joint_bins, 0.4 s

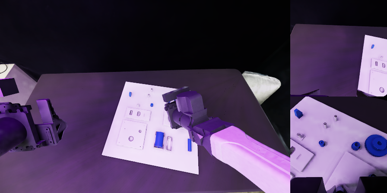R joints 16 101 57 -5 -1 -1, 398 -134 38, 63 19 -75, 30 -96 0, 14. L joints -1 72 72 -43 0 -1, 333 243 231, 73 -1 -68, -1 -100 0, 74. Camera 210 -1 554, 52 -5 -85, -9 -100 0

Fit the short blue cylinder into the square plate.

128 114 129 127 128 129 0 128 128 128 128 128 128 254
